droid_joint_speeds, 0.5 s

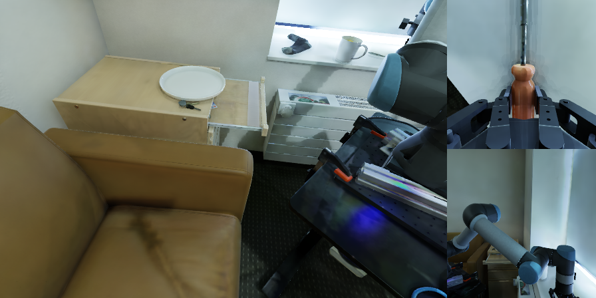R joints -261 -38 67 -119 -90 -90, 259 -747 54, 0 1 -100, 17 -99 -1, 27. Camera 121 629 469, 47 -51 -72, -69 -72 6

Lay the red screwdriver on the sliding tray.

[0.03, -0.35, 0.28, 0.08, 0.00, 0.13, 1.00]
